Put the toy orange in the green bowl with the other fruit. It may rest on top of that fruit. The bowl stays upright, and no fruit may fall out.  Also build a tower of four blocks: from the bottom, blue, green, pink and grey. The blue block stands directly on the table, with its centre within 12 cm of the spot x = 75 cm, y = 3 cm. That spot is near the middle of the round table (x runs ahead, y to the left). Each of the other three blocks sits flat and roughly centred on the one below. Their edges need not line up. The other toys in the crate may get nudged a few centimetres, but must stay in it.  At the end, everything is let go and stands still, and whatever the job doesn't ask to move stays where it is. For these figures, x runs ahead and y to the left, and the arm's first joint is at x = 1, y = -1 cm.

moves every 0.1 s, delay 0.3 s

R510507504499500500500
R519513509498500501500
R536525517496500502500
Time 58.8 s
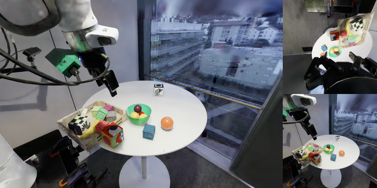C528 R471551348510596526431488571088e361465276

R546530521496499502500
R552533523495499502500
R552533523495500502500
R551532524495500502500
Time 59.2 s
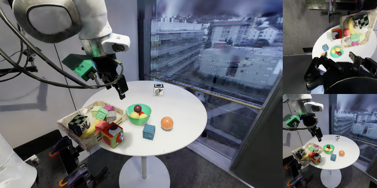C528 R481558352509597522431490572088e372461285

R552533523495499502500
R552533523495499503500
R552532523495500503500
R550533523495500503500
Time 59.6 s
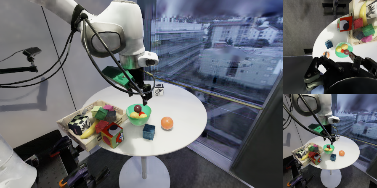C528 R501573361506599515431494572088e398459307

R550535522495499502500
R547538521496499502500
R545539521496500502500
R531534514497500502500
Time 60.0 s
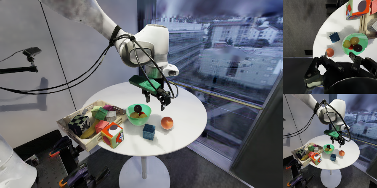C528 R522587370503600507431497572088e418469329

R519529509497500502500
R506514503
R502502502
R500497501
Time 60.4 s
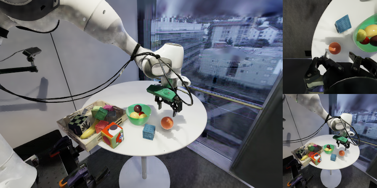C528 R537603377501600501430500572088e433485341

hold
hold
hold
hold
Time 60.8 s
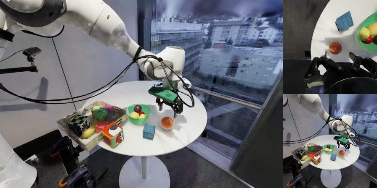C528 R538605378500600500430500572088e435487342

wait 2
R500512497
R500523495
R501532495
R501530499
R500521502
R501515502
